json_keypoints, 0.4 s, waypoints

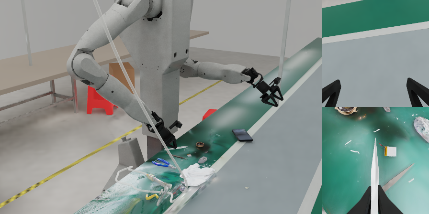R 229 -203 51, 36 48 -80, 80 -61 0, 9. L 600 287 229, 80 6 -60, -3 -99 -15, 89. Base. Camera 1109 -1625 879, -53 78 -34, 83 56 0
{"right": {"points": [185.3, -260.9, 146.8, 217.4, -194.5, 51.1, 240.1, -211.8, 50.9]}, "left": {"points": [504.5, 278.8, 301.3, 598.5, 232.7, 221.2, 601.9, 340.5, 237.3]}, "base": [0.0, 0.0, 0.000]}

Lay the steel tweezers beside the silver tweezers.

{"right": {"points": [169.2, -267.1, 146.7, 230.2, -228.9, 50.1, 238.4, -247.6, 50.1]}, "left": {"points": [504.5, 278.8, 301.2, 598.5, 232.7, 221.2, 601.9, 340.5, 237.3]}, "base": [0.0, 0.0, -0.001]}
